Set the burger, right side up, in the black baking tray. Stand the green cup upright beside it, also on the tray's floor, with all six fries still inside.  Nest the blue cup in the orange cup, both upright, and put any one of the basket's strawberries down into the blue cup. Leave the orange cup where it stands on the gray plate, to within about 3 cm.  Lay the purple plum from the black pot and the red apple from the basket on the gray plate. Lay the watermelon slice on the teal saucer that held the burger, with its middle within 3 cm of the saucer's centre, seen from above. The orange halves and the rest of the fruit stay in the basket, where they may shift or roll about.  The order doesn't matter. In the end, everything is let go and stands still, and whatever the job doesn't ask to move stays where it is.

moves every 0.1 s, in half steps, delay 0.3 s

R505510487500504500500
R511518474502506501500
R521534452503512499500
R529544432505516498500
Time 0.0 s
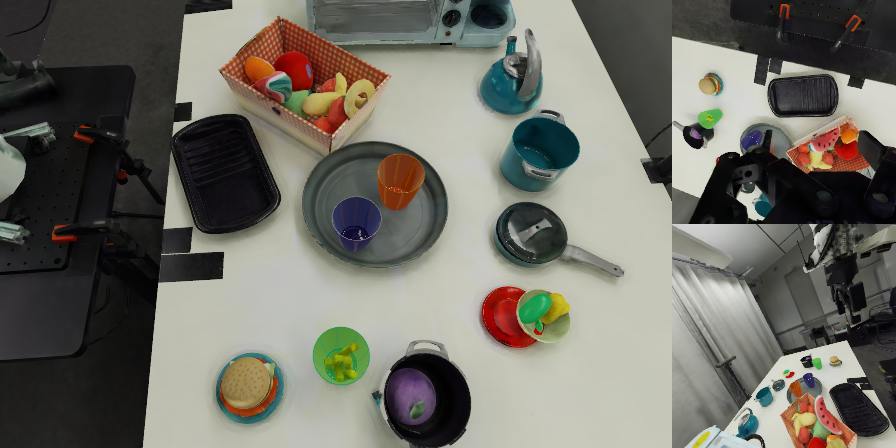C563 R424563376510597478474524593089e302502354

R530544430503516499500
R531548424503518499500
R534550423503518499500
R536552419503518499500
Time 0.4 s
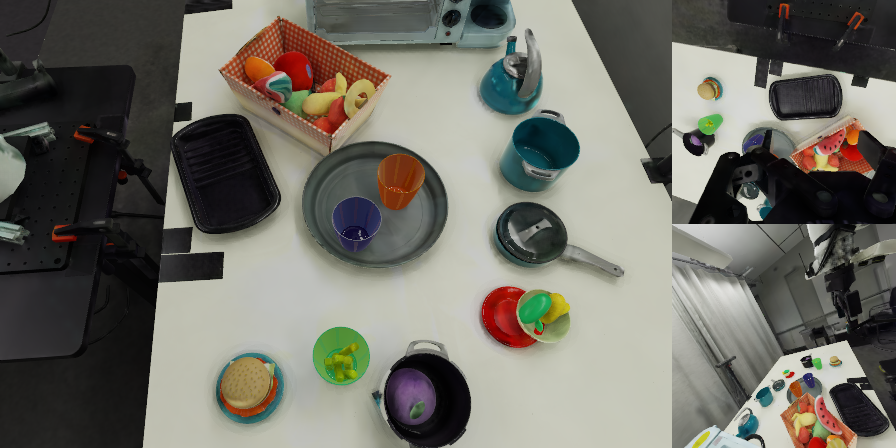C563 R425567370509597479478522595089e303502354

R526538437501514498500
R526538437503514499500
R528540433503514499500
R532548422503516499500
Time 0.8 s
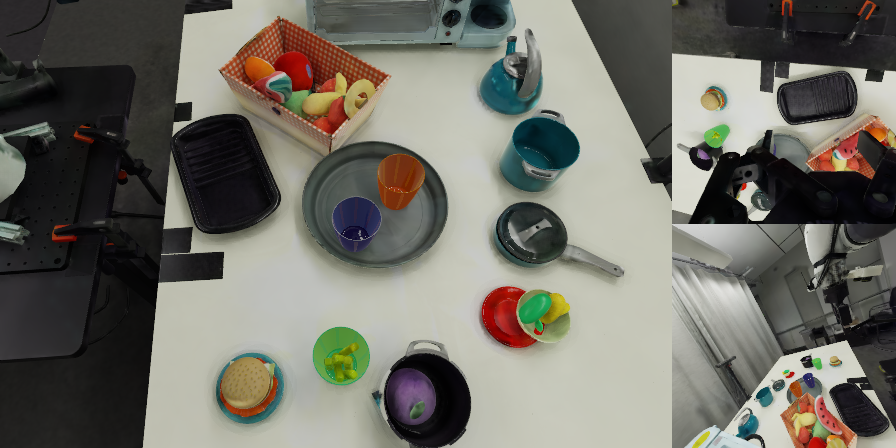C563 R430575360507598481487520597089e306500356

R526536437501512498500
R527540435500514500500
R529542432502514501500
R532548422503516499500
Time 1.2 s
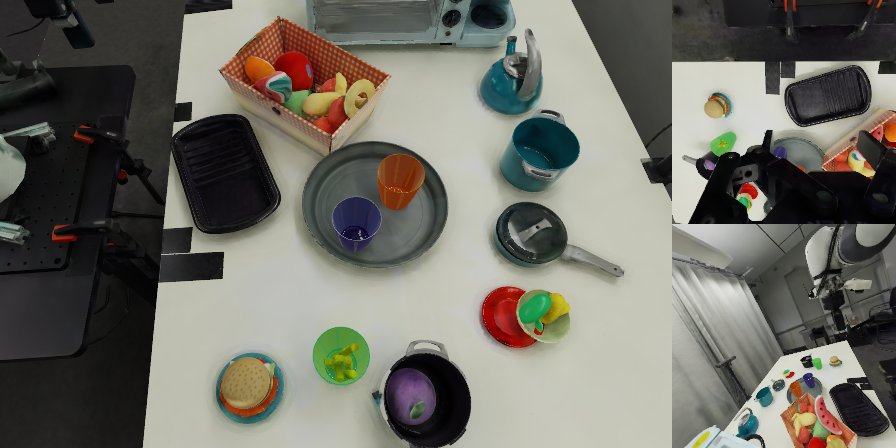C563 R433581352506598483494517598089e310498357

R525538436502512501500
R526542434502512501500
R527544431502514501500
R533548420503516499500
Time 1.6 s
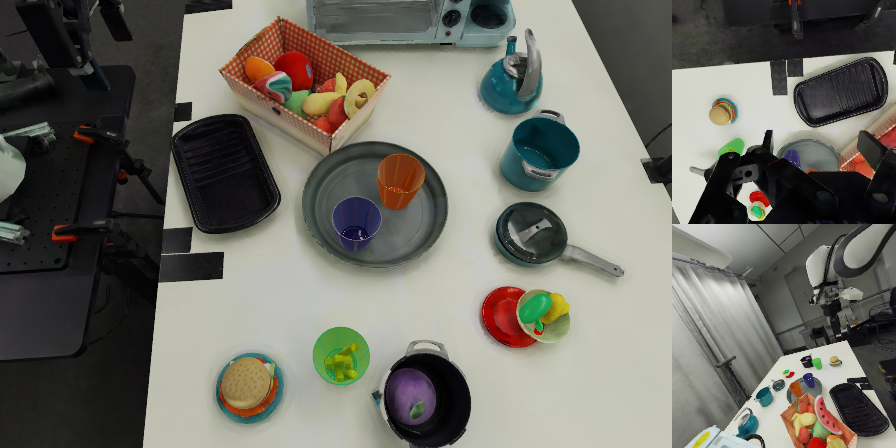C563 R437587343505599485502515599089e316495358

R525538436500512500500
R526540433502512501500
R530542430502512501500
R536546419502516501500
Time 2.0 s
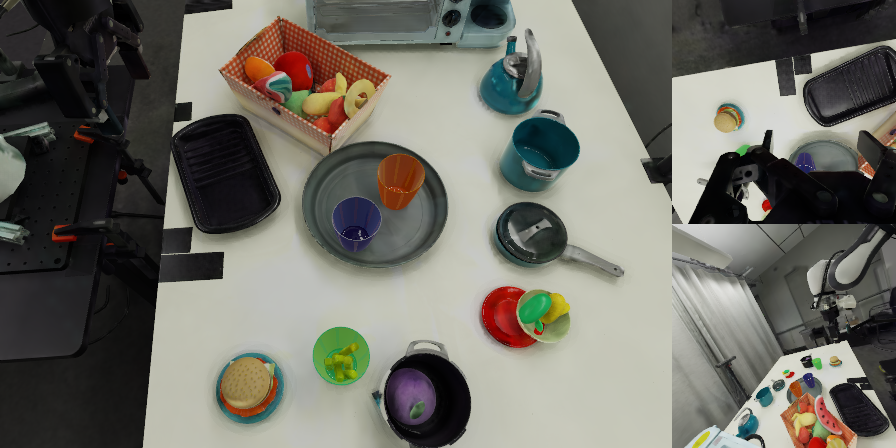C563 R440593335504599487509513599089e323493358

R528534433500512500500
R532536431501512503500
R534540427502512501500
R538544416502514501500
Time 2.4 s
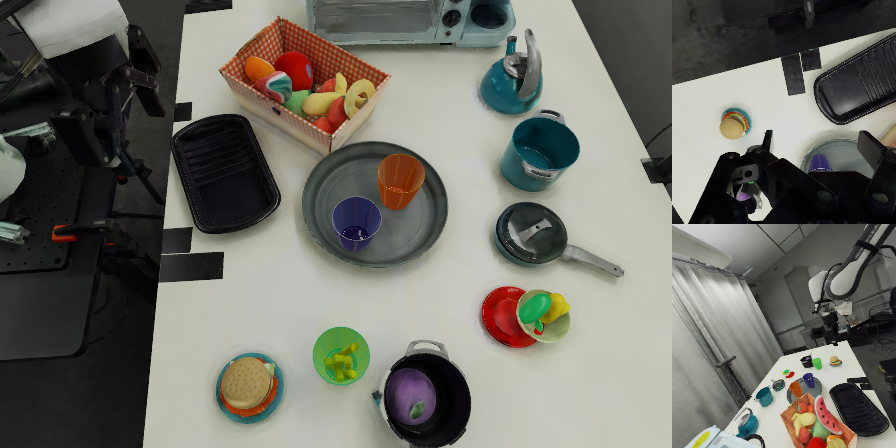C563 R443600327503599489517511598089e331491357

R531536433502512501500
R532538431501512503500
R536542428504512502500
R538548419504514500500
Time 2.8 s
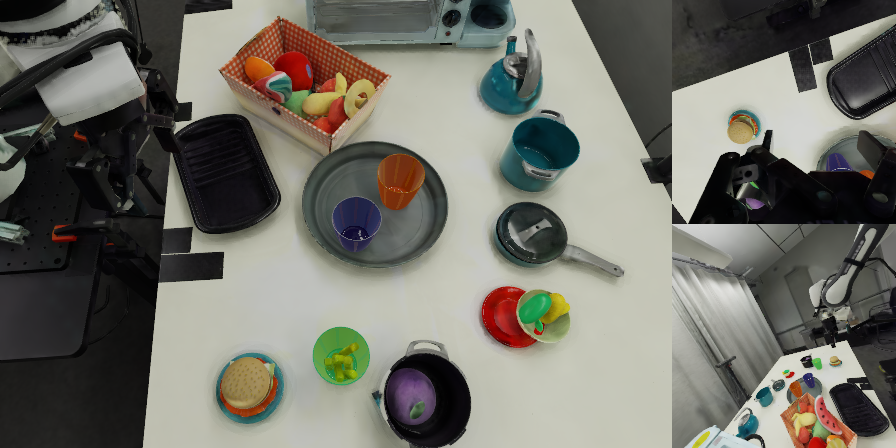C563 R446606318503599490524509597089e340489354

R532538435504512500500
R533542434504512502500
R536544431504512500500
R541548422504514500500
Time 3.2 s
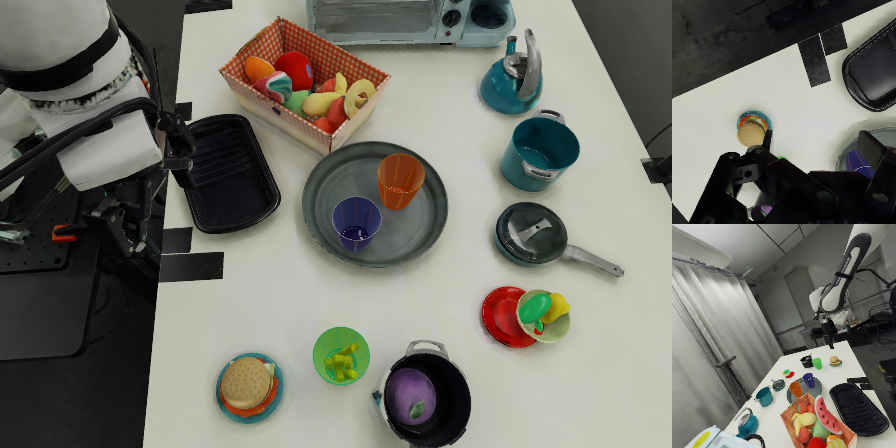C563 R449612309502600491531508595089e351489351

R532538435504510500500
R534542432504510500500
R536544428504512500500
R540550419505514498500
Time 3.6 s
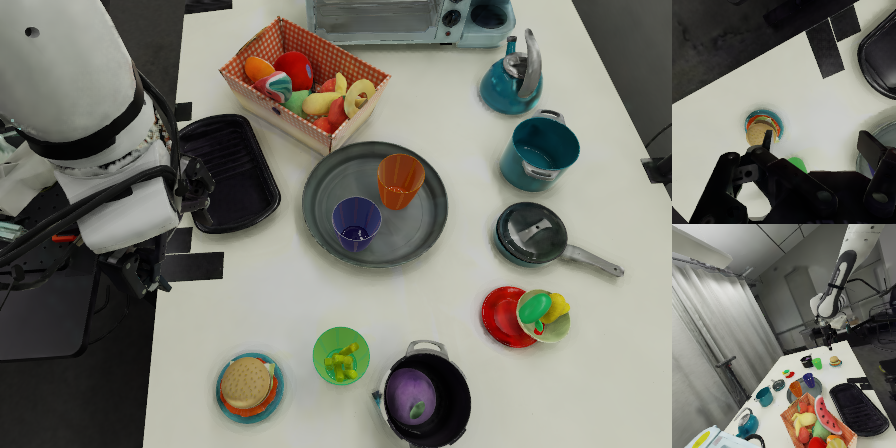C563 R453618301501600493538507592089e361490348

R532538435504510500500
R532542431504510500500
R536546428504510500500
R540550419505514498500
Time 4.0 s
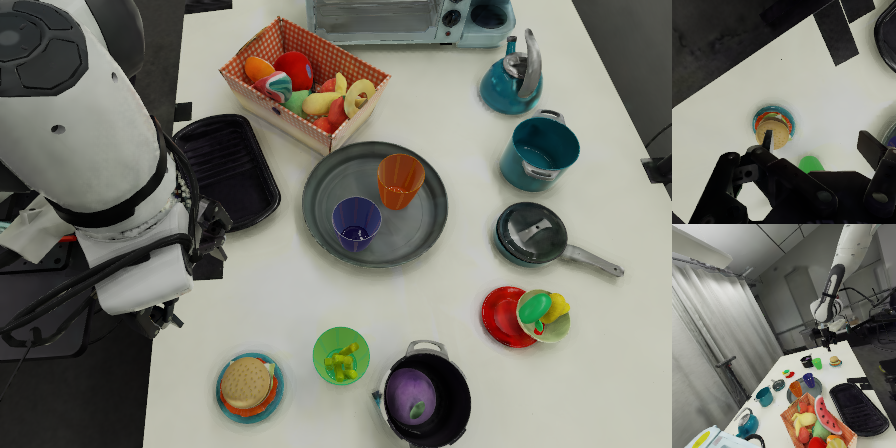C563 R456626291500600495546504589089e372493344

R533540434504510500500
R531542433504508500500
R531540437503508499500
R532538440503508499500
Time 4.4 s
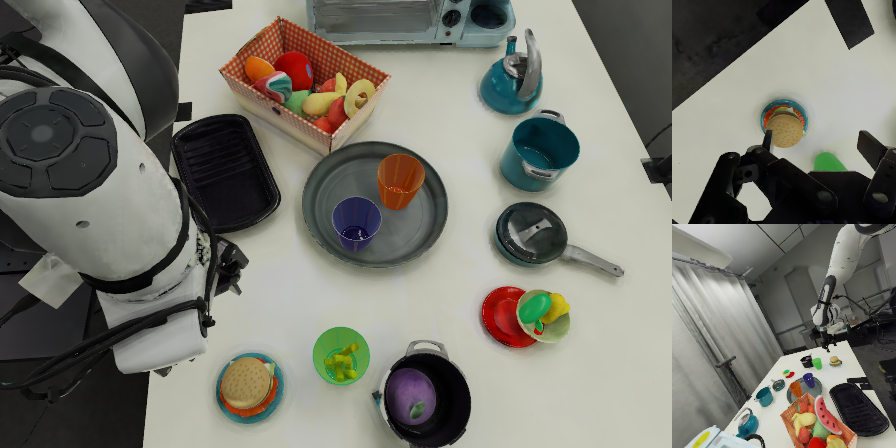C563 R459631284500600497551503586089e380497340

R529536445503508499500
R525532452503506499500
R521530464
R517526473
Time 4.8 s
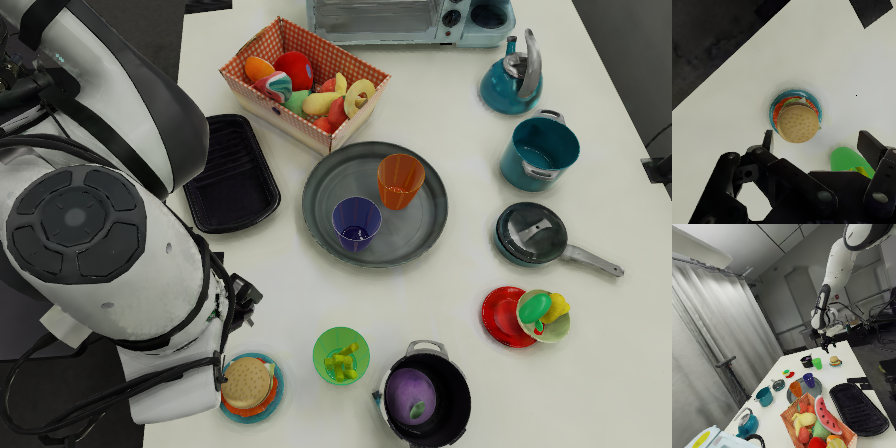C563 R462636276499600498556502583089e387501336

R515522481
R513520484
R512520486504500497500
R512520486
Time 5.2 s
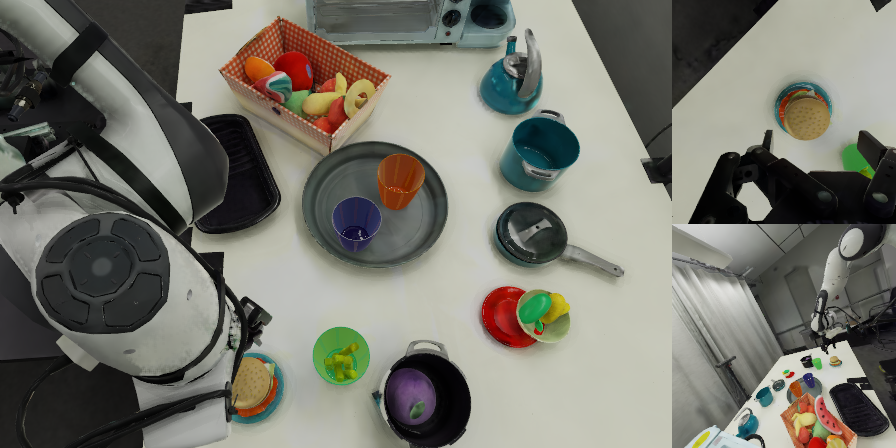C563 R464641272498600499559502581089e392505333

R512518486
R512512486
R512506490
R512502490
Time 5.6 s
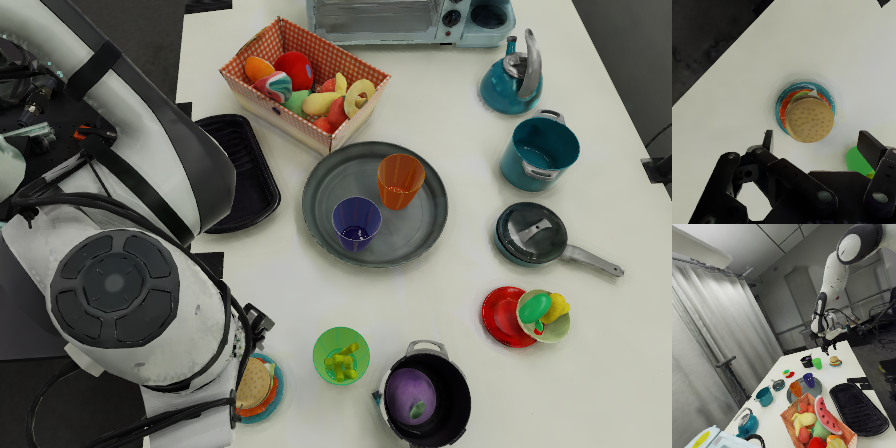C563 R464644271498600500559502580089e394507332

R513500493
R511500492
R508502493
R505502496
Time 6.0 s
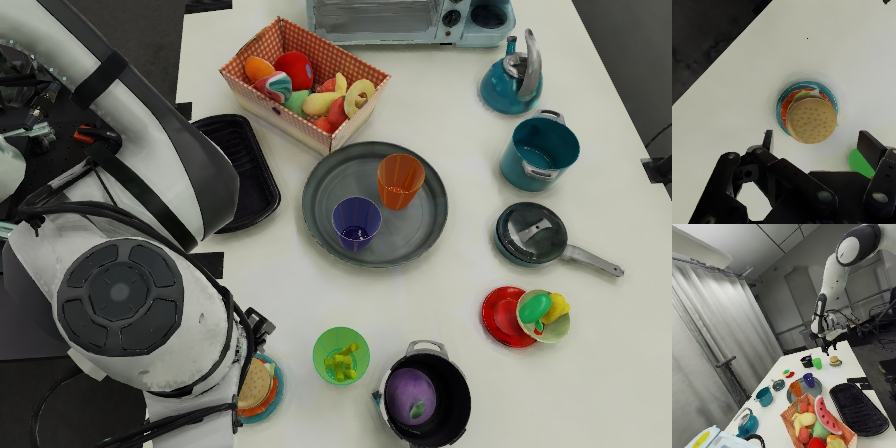C563 R464645271498600500559501580088e394507332

R504502497
hold
hold
hold
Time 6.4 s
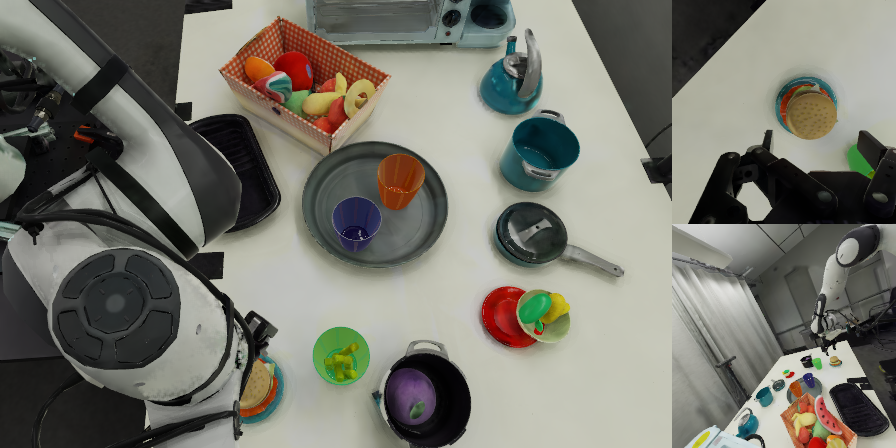C563 R465645270499600500559500581088e394508331

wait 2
R499516506
R498532512
R498548512
R496558512
R495544506
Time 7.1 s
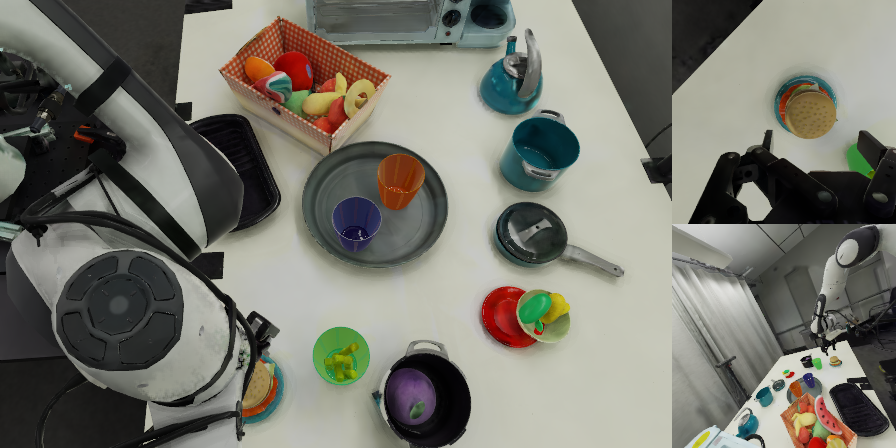C563 R466646270500600501559500581088e396509330

R494540503
R495532502
R497528501
R497522501
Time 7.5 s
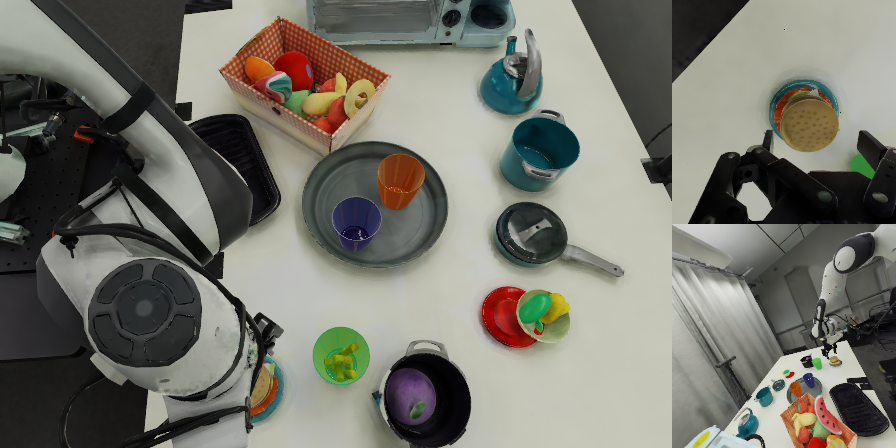C563 R466653271499600500559500581088e398511329

R498520499
R500518500
R501518498
R501518498
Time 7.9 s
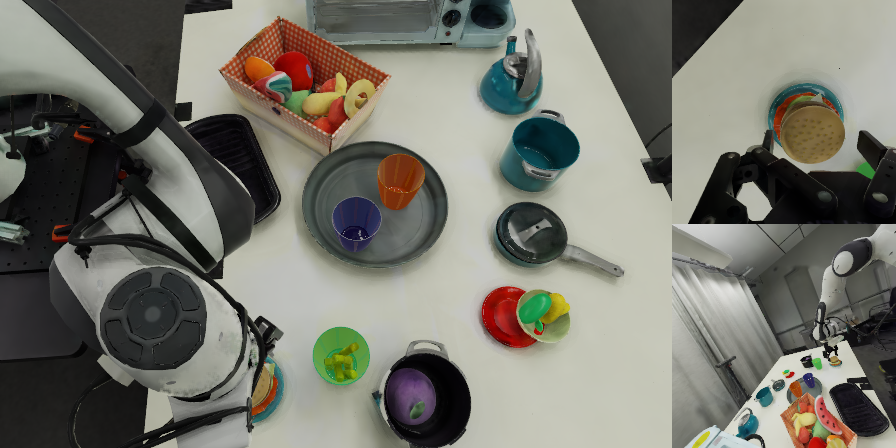C563 R466657272499600500559500581088e400514328

R501520498
R501514498
R501508498
R503504499
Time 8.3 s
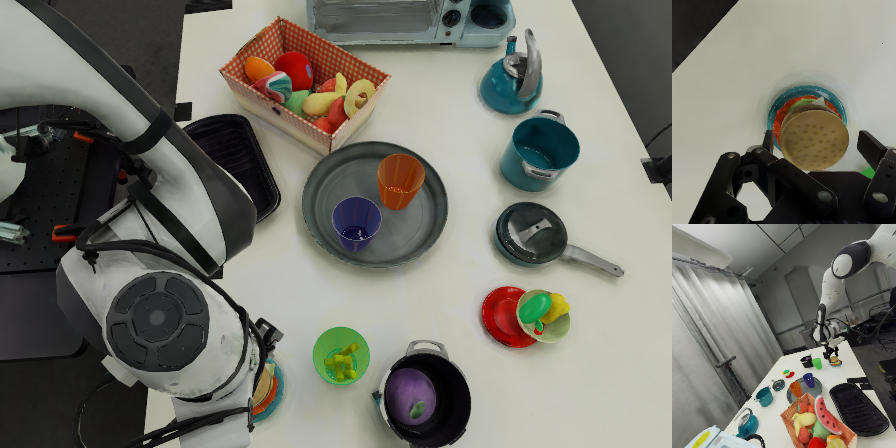C563 R465660272499600500559500581088e401515328

hold
R501500498498500499460
R500500500500500500460
R498500499500500500460
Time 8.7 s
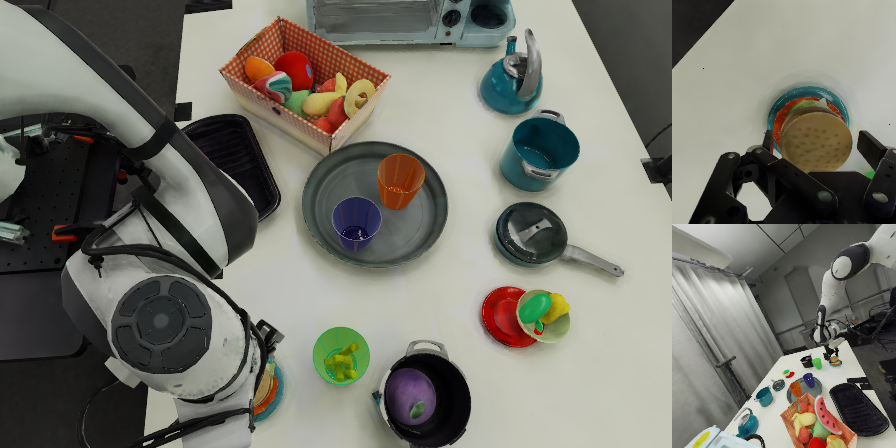C563 R466661272499600500559500581088e402516327

R497500501500500500460
R497502501500500500460
R496502503500500500460
R496502503500500500460
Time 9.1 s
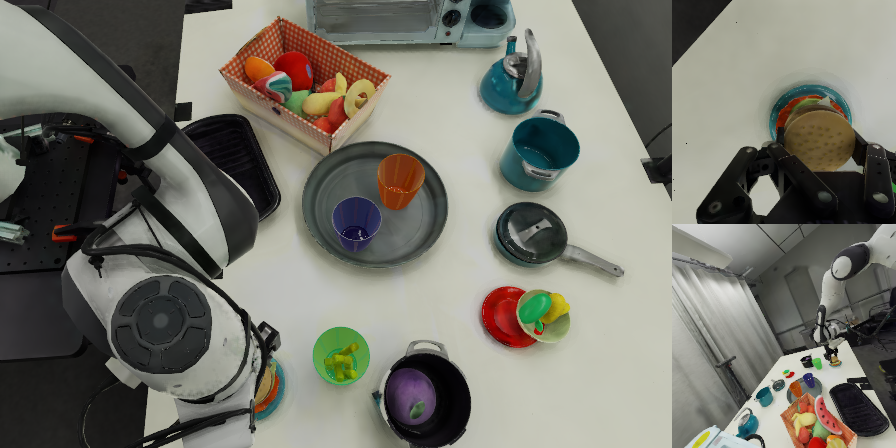C563 R466661271500600500559500581064e402516327

R496502503500500500460
R496502503
R496502503
R496502503
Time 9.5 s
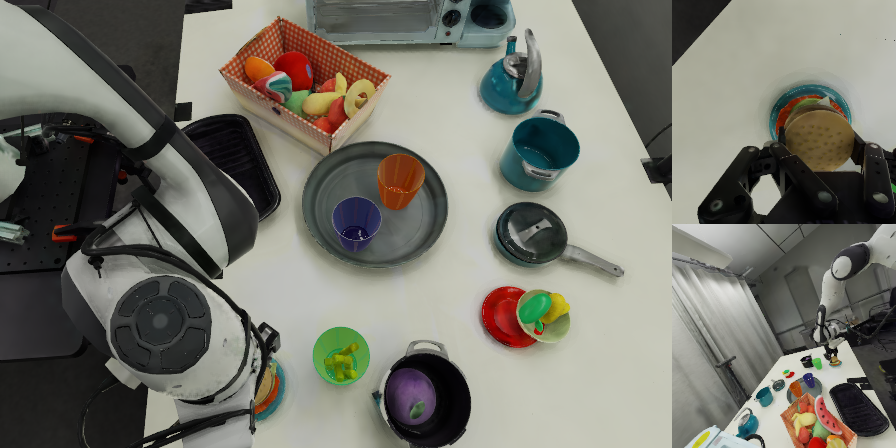C563 R466661271500600500559500581064e402515327

R496502503
R497476505
R496450507
R489436533500498500490
R483424559
R478424576501496503490
R471438593
R467452600500498504490
R462464602
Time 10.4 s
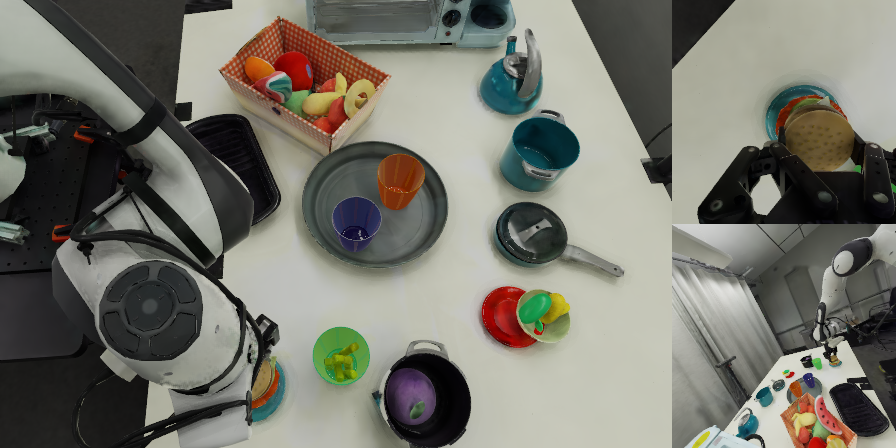C563 R466657274501600500558499582064e399513329

R462470602498500504490
R466474599497500501490
R467474598496500500490
R468472599496500500490
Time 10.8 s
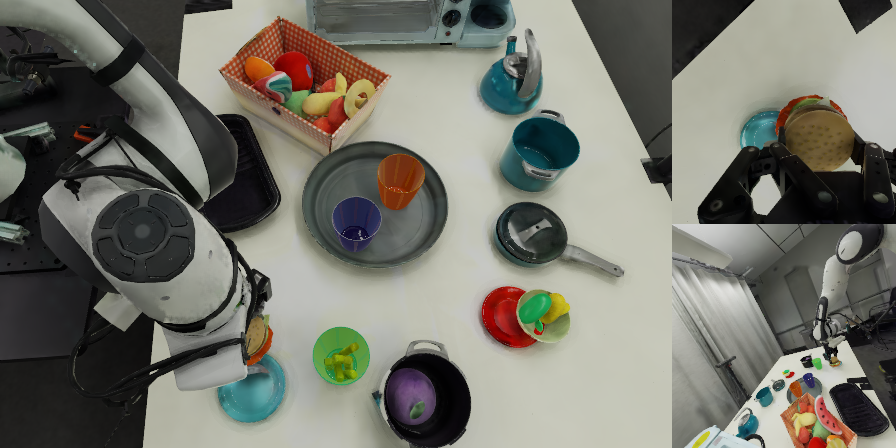C563 R463653290500600502555498584064e394506336

R468472599496500500490
R470472600
R471472598496500500490
R469472597496500498490
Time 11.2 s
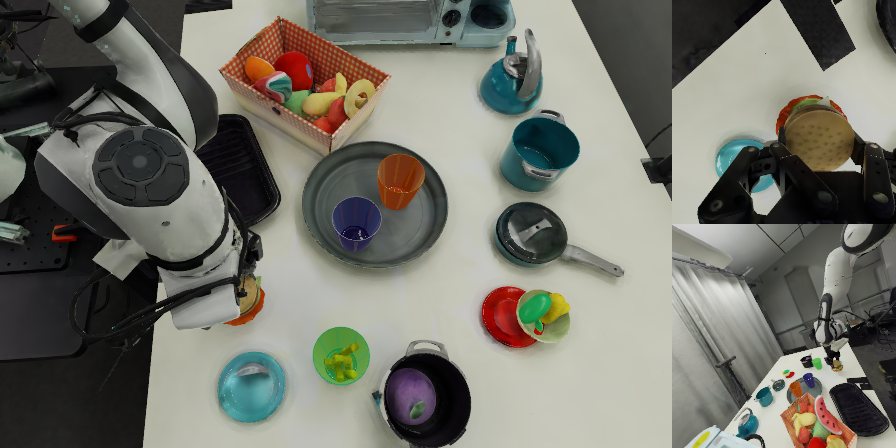C563 R459653305500600502553499585064e391502341

R470474595498500499490
R470474595498500499490
R472474596
R472474596496500498490
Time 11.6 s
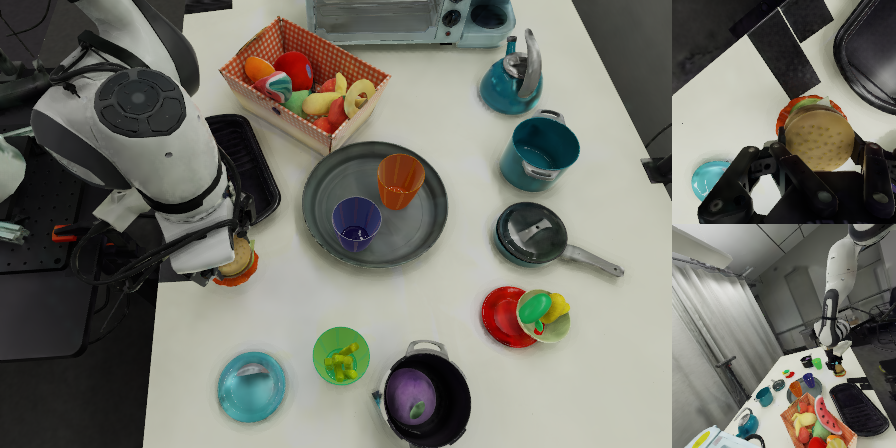C563 R456652317499600501551499586064e387500346

R474476597
R472476596496500498490
R472476596
R473476594498500499490
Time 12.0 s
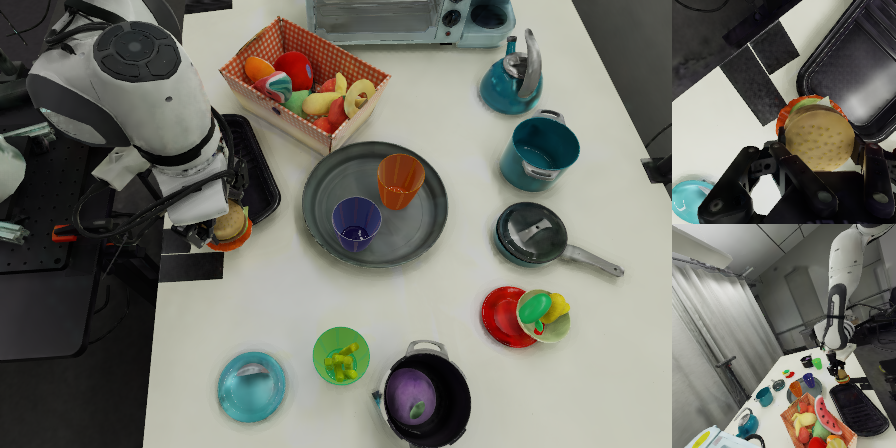C563 R452652334499600501549499587064e383497350

R473478594
R476478593496500498490
R476478593496500498490
R475480595496500498490
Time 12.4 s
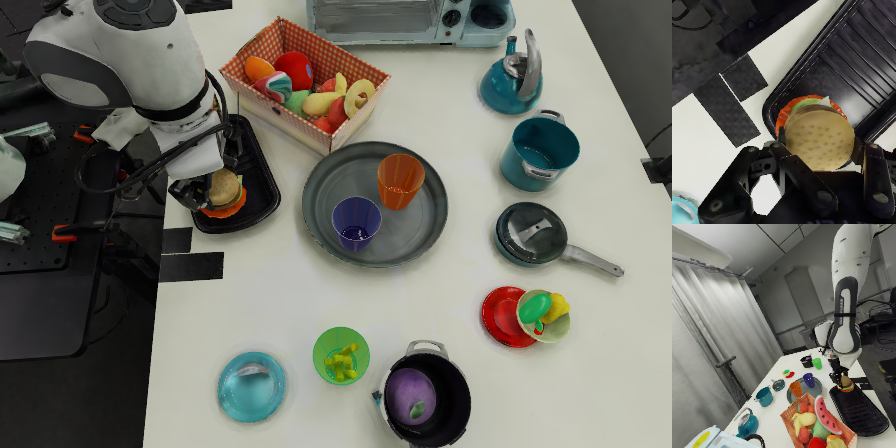C563 R449652346499600501547499588064e380495354

R475480595499500497490
R476492589
R476500580497500496490
R481506567
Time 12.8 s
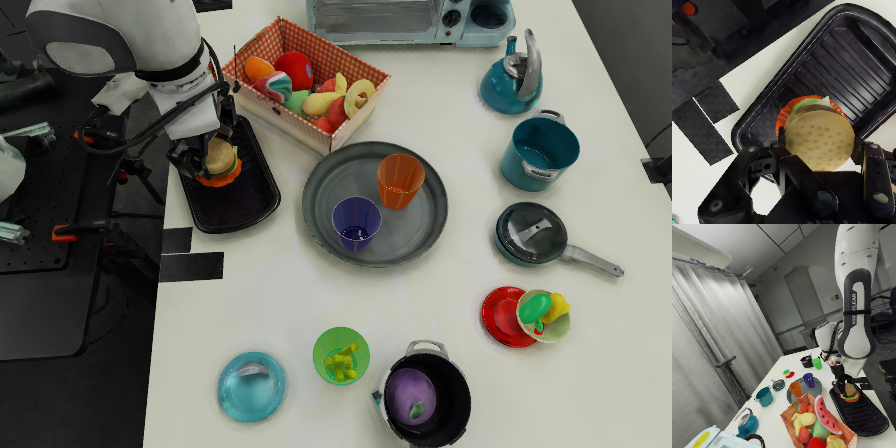C563 R446651361499600501545500589064e378495357

R487518545
R492528528
R497532514
R500532509
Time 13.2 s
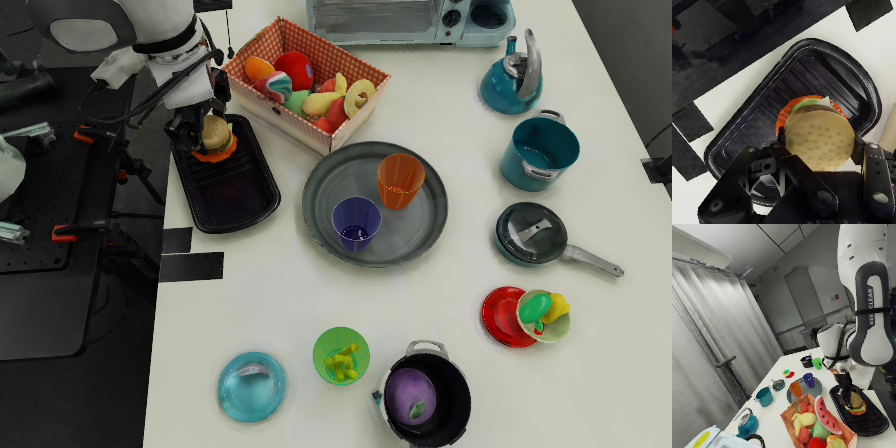C563 R443652373500600501543499590064e377495360

R503526508
R504522509
R507518508
R510518507
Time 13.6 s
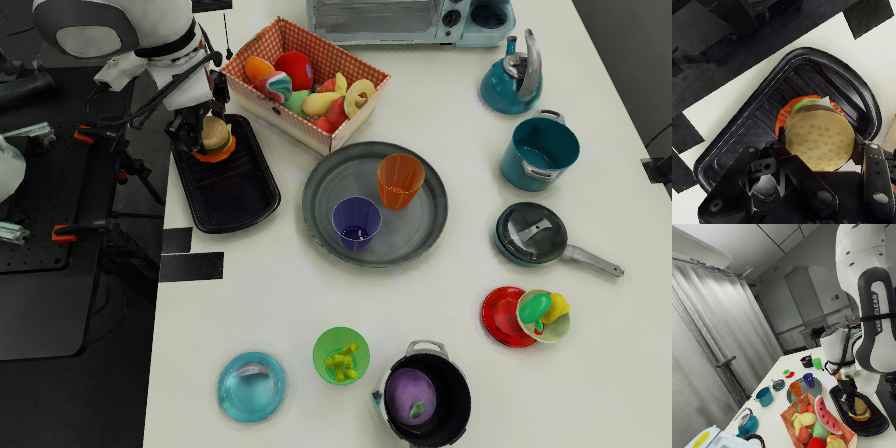C563 R441657375500600501543499590064e382496362

R511518508
R512512507
R512508507
R512502507
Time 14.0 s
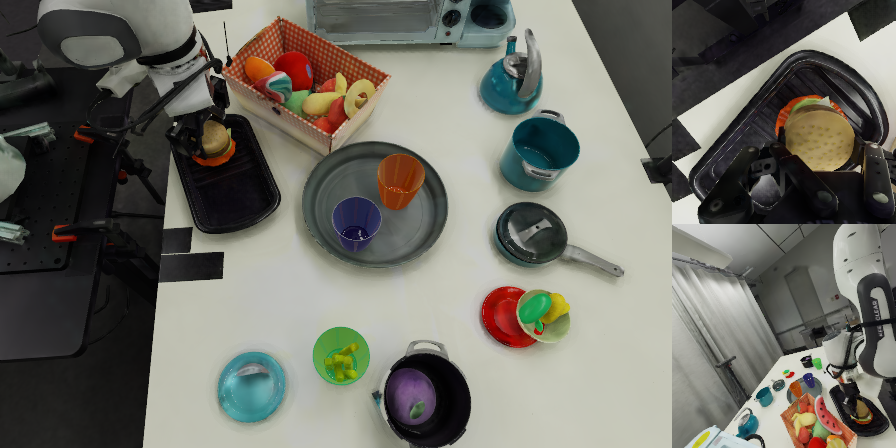C563 R440660375500600501543499590064e385498362

R511498506
R511496506
R511496506497504501525
R507498504497504501525
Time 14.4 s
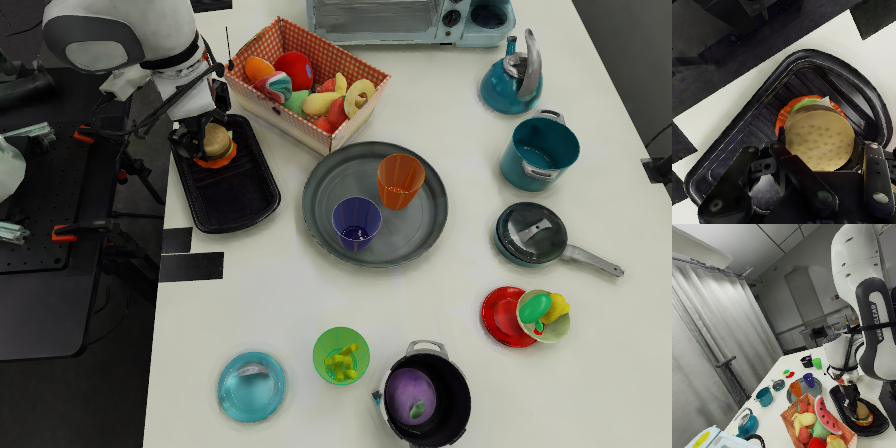C563 R441661375500600501543499590064e386499363

R504500500499502502525
R500500496499502502518
R498502495498500504509
R496500495
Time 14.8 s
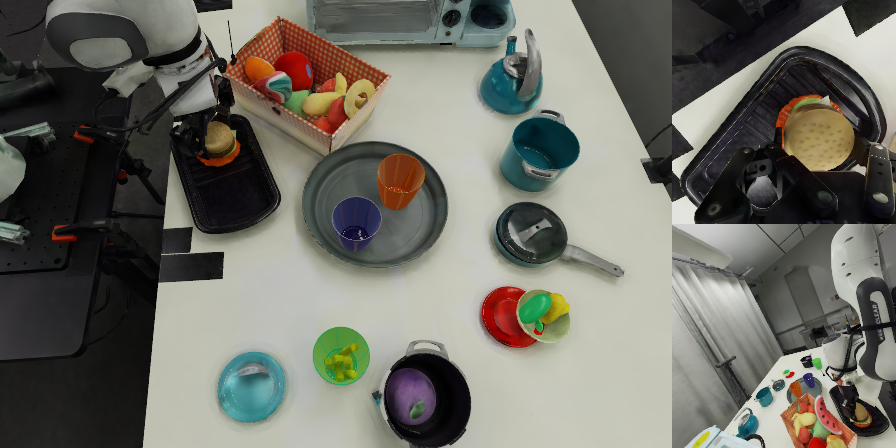C563 R442661377501600500544499590075e386499363

hold
hold
hold
hold
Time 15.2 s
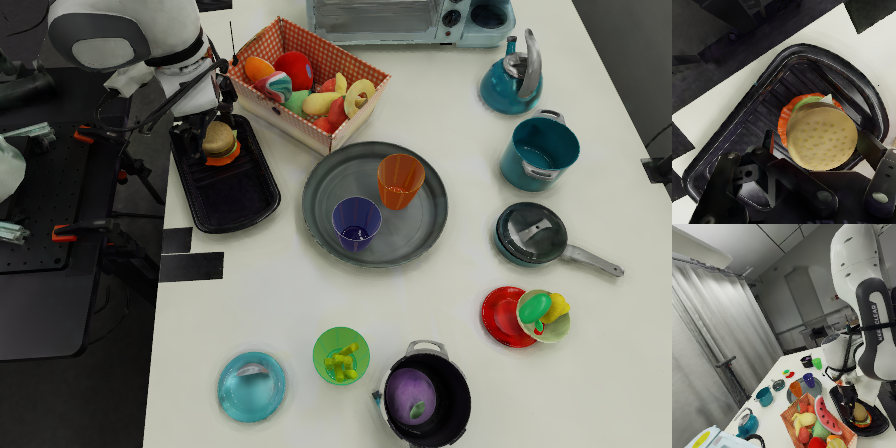C563 R442661376500600500544500590088e387499363

hold
hold
R500470500
R500442500
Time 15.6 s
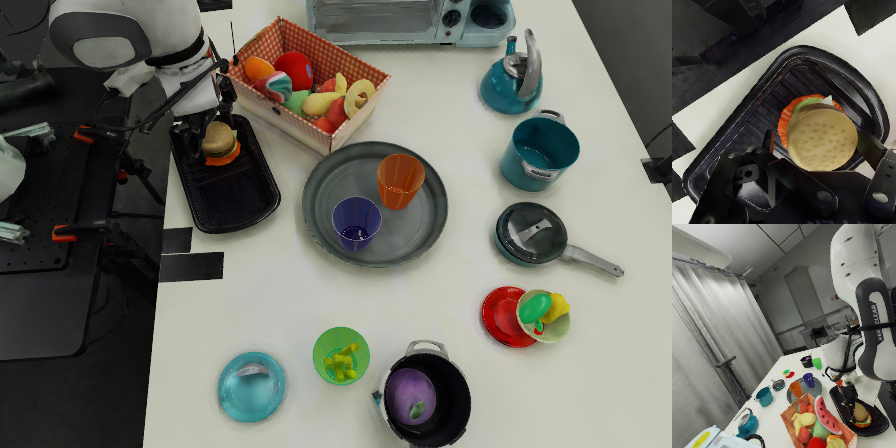C563 R442661376500600500544501590088e386499363

R509404482501500498500
R517374464
R524386438505500496500
R529408420506500497500
R528438408506498497500
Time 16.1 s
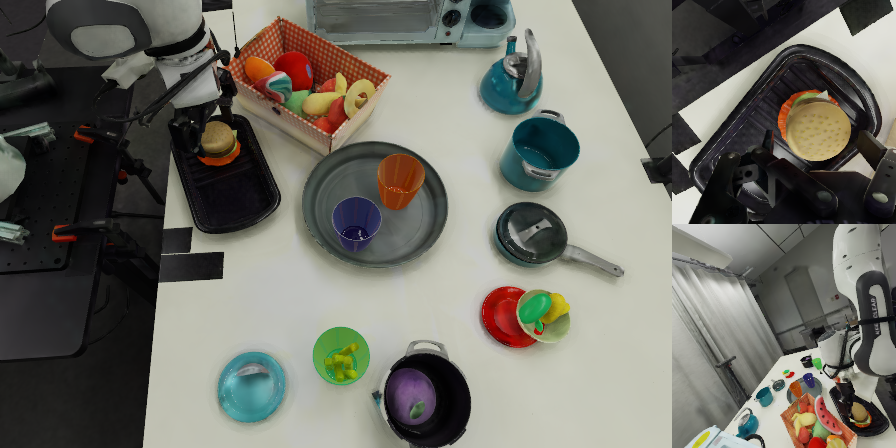C563 R443655376498600499545502590088e381497362

R518466432505496498500
R520482436505496498460
R526490434505496498460
R534490423505496498460
